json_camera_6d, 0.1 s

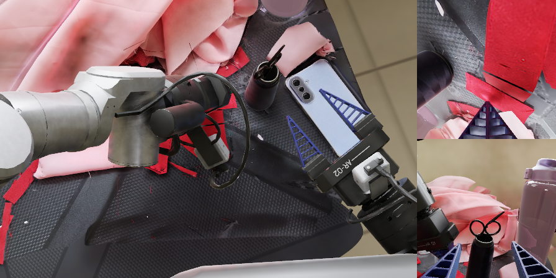R 143 -45 800, -63 -77 7, 77 -64 -2, 59. L 10 -76 963, 38 -11 92, -84 38 39, 0. Camera 932, 0 -24 -97
{"right": {"position": [0.143, -0.045, 0.800], "rotation": [-0.057, -0.038, -0.998, 0.771, -0.637, -0.020], "gripper": 0.059}, "left": {"position": [0.010, -0.076, 0.963], "rotation": [0.392, 0.919, -0.050, -0.839, 0.379, 0.390], "gripper": 0.000}}

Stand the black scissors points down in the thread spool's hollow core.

{"right": {"position": [0.143, -0.045, 0.800], "rotation": [-0.058, -0.038, -0.998, 0.770, -0.637, -0.021], "gripper": 0.060}, "left": {"position": [0.008, -0.069, 0.962], "rotation": [0.383, 0.922, -0.050, -0.844, 0.371, 0.387], "gripper": 0.000}}
